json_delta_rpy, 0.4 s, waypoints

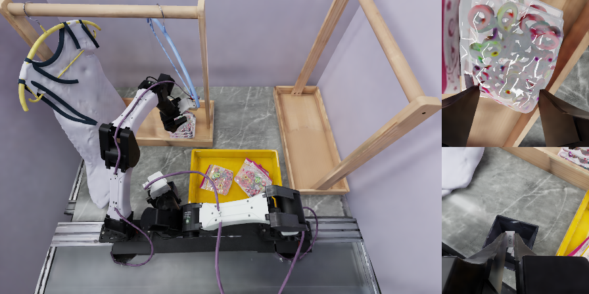R 117 156 172, 81 47 -36, 51 -86 3, 10. L 454 160 90, 12 -30 -95, -95 -30 -2, 72. Camera -123 -39 936, 47 -2 -88, -1 -100 1

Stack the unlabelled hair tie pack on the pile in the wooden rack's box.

{"right": {"rotation": {"roll": 0.2, "pitch": 0.1, "yaw": -0.1}, "grip": 0.00}, "left": {"position": {"x": -0.5, "y": -7.7, "z": -1.1}, "rotation": {"roll": -1.9, "pitch": 0.3, "yaw": -2.4}, "grip": 0.70}}
